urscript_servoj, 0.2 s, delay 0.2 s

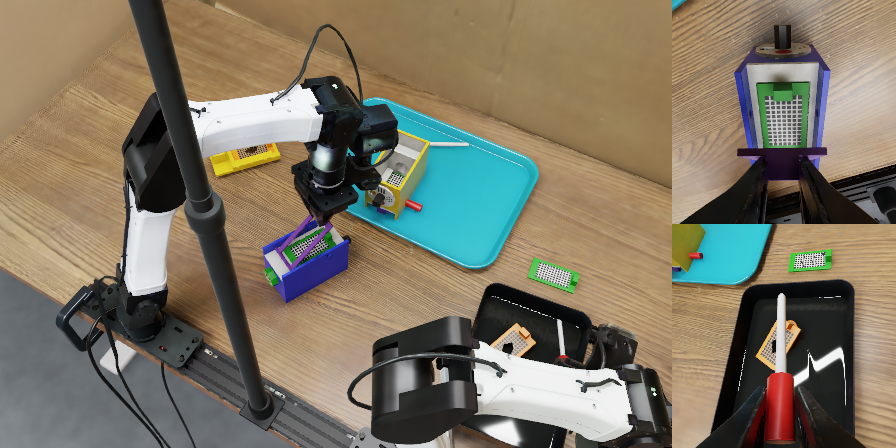R joints -61 77 55 -71 -47 -71, 206 -371 182, 63 36 -69, 24 -93 -27, 15. L joints -35 108 95 -84 -1 -10, 269 65 163, -9 7 -99, -45 -89 -3, 19. Camera -259 -285 1067, 48 29 -83, 51 -86 -1
servoj([-1.0731, 1.3478, 0.9662, -1.2438, -0.8270, -1.2335]) # right
rq_move(213) # right
servoj([-0.6089, 1.8867, 1.6609, -1.4674, -0.0151, -0.1769]) # left
rq_move(202) # left

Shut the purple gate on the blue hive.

rq_move(255) # right
servoj([-0.5888, 2.0136, 1.6793, -1.3845, -0.0020, -0.1539]) # left
rq_move(205) # left
